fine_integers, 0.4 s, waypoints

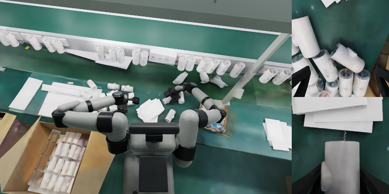R 415 -149 19, -24 44 -86, 87 49 0, 50. L 304 178 134, 0 -1 -100, -100 0 0, 89. Camera -184 31 1177, 48 0 -88, 0 -100 0
41476,-14923,1925,-13518,-22976,-3659,4980,30380,17762,13387,22182,-22141,18,8933

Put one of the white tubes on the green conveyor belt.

42287,-15015,7315,-13538,-23008,-3741,3185,30380,17762,13387,22182,-22141,18,8933
